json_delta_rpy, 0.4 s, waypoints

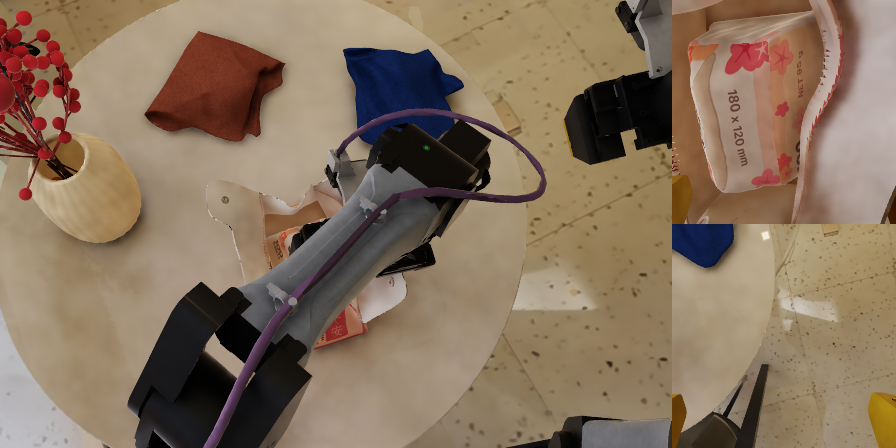R 297 -301 271, 32 0 -95, 5 -100 2, 90. L 271 -29 88, 10 29 -95, 9 -95 -28, 92. Camera 50 28 818, 34 -7 -94, -19 -98 0

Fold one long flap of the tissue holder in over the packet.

{"right": {"position": {"x": 0.5, "y": -3.1, "z": -4.9}, "rotation": {"roll": 0.5, "pitch": 1.3, "yaw": 0.3}, "grip": 0.98}, "left": {"position": {"x": 5.0, "y": 40.7, "z": 30.2}, "rotation": {"roll": -8.5, "pitch": -3.5, "yaw": 0.8}, "grip": 1.00}}
